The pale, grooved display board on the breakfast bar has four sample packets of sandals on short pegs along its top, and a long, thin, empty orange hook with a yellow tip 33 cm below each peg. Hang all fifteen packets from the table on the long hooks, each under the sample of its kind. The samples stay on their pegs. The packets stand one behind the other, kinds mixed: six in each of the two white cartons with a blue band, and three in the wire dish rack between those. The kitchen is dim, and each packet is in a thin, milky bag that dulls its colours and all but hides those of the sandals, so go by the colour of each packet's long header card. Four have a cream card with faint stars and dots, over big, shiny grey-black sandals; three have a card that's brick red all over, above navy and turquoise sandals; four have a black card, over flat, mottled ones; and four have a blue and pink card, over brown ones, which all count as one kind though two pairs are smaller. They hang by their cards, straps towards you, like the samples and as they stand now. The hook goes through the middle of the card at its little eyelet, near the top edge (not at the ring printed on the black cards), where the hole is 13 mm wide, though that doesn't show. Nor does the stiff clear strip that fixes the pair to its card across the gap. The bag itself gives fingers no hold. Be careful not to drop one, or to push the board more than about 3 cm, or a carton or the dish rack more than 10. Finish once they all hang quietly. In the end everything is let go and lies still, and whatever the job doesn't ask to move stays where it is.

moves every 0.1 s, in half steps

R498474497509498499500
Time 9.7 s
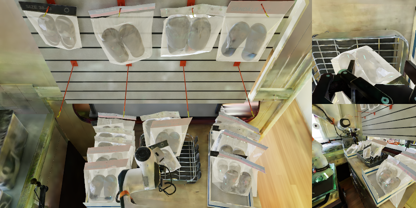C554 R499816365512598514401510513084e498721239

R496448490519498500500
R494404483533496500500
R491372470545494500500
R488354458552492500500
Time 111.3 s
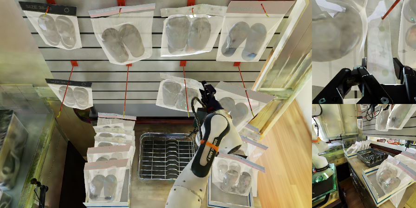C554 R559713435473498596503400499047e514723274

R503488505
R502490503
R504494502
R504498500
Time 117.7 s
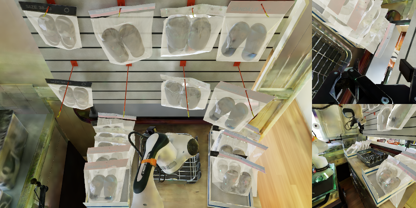C554 R492774395447570547457429557070e483722251

R438512465492492486500
R437512459492492486500
R435514453493490485500
R426518445492488484500
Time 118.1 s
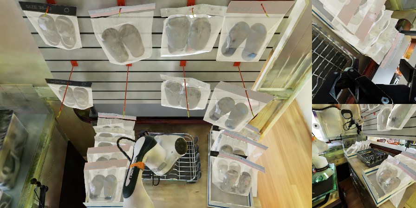C554 R483779389450576541448436557070e479723248

R440510457494490487500
R439510451494490487500
R437510445495488484500
R434512440495486484500
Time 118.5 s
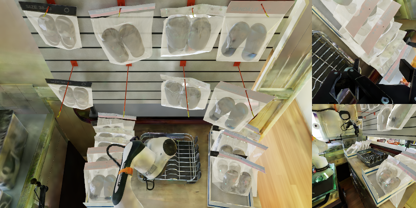C554 R475783382453582534440442555070e474725243

R443508451496488486500
R450504454497490488500
R456502459498492489500
R460500462499492491500
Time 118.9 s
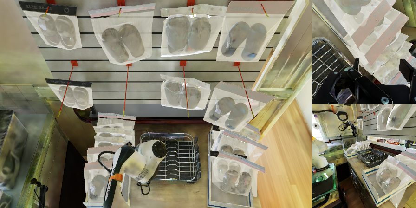C554 R468787376457585530433448553070e471727238

R463498467500492493500
R466496472500494496500
R469494477500494496500
R473492479500494496500
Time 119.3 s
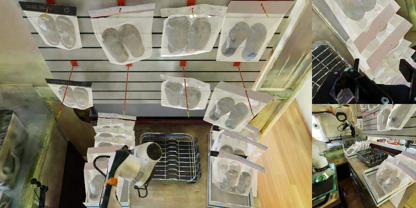C554 R465788373459587528430450551070e469729235

R472492482500494496500
R472492482
R472492482
R476488484501496497500
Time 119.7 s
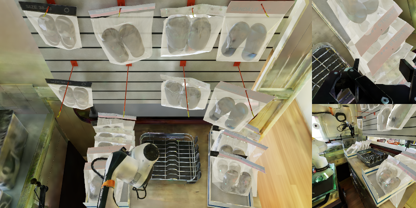C554 R464790371460588527428452550070e468730234

R478486488
R480484491
R482484494
R482484494
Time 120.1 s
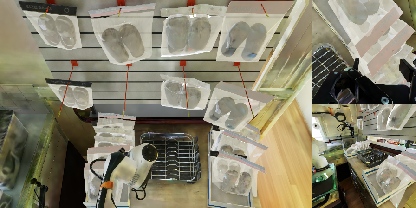C554 R463789370461588527427453549070e468730233

R485486495
R489486497
R494488501
R497492502
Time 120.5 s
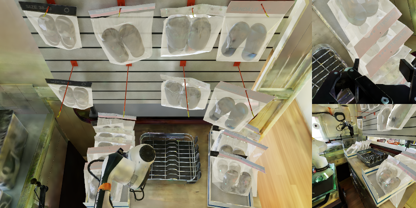C554 R461788369461588527427453549070e467731232

R499494503
R501496502
hold
hold
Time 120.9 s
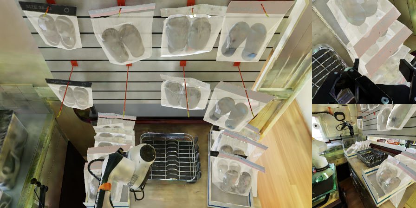C554 R461787369461588527427453549070e467731232

hold
hold
hold
hold
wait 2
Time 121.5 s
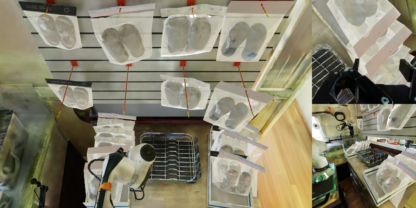C554 R461787369461588527427452549070e468730232

hold
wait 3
R495502503502500503500e503498498
R482504513507504515500e517494494
R468506525514510529500e536488489
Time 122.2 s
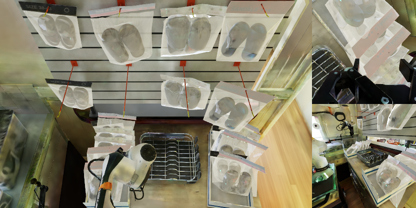C554 R459787370458587527429450549070e469730232

R458516538520518544500e555480487
R462534540521530553500e571476486
R477562535515540554500e582474491
R499592522508548551500e585474501
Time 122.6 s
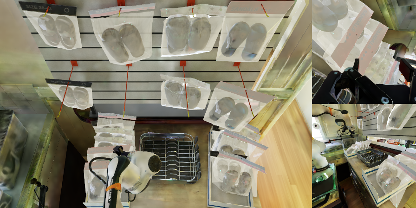C554 R452790376442570542453430553070e478726231

R524622504499554543500e584476509
R545644486491556531500e576478516
R556652469487554520500e564482519
R557638460485546510500e548488517
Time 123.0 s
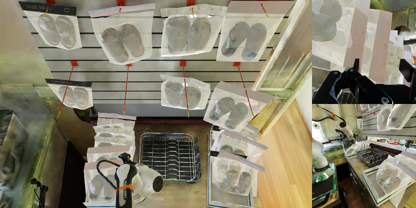C554 R456810375443562554483427566070e489723234

R549602462488534503500e532492510
R538560474494520499500e518496503
R529526486501512497500
R525510494502508496500
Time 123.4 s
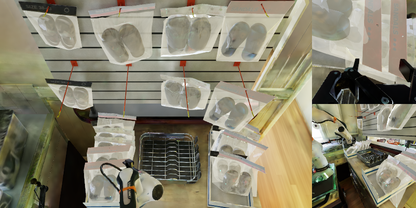C554 R459819371446564555491430571070e492722236

R521508496504506495500
R520508494504506495500
R518508496504504495500
R515508493
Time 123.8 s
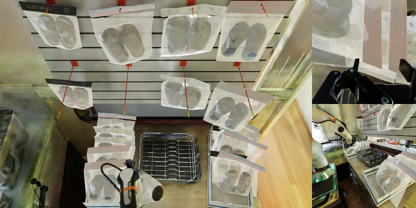C554 R460819372448564557491430571070e493722236

R511504495
R507500496
R503498498
R501496497
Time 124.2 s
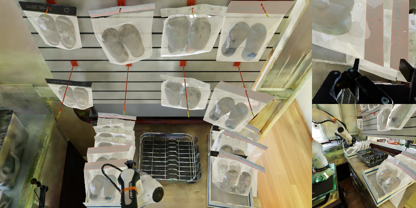C554 R461820371449564557491430570070e493722236

R499496498
R499496498
R499496498
hold
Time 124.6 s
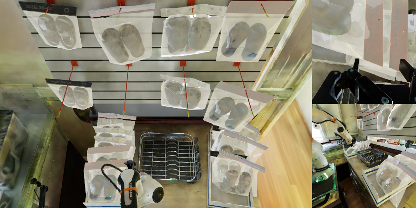C554 R461820371449564558491429570070e493722235

hold
hold
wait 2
R491516513498500501509
R485530526497500502509
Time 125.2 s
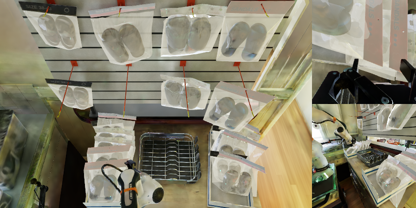C554 R461820371449563558491429570076e493722236

R475550544496498505507
R467566563495496503500
R472562565495496503500
R471564570
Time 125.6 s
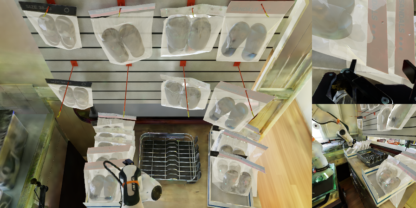C554 R457826375446563556492430571079e494721246

R474560571
R474550564
R475546558
R478538552
